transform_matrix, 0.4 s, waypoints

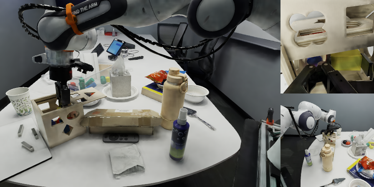R 732 283 111, -9 17 -98, -93 34 14, 55. Camera 189 568 450, 50 -75 -44, -82 -57 3
matrix: -0.362 -0.928 -0.089 0.732 -0.923 0.344 0.170 0.283 -0.127 0.143 -0.981 0.111; gripper: 0.055

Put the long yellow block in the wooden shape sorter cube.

matrix: -0.363 -0.929 -0.067 0.737 -0.922 0.347 0.172 0.285 -0.137 0.124 -0.983 0.112; gripper: 0.014
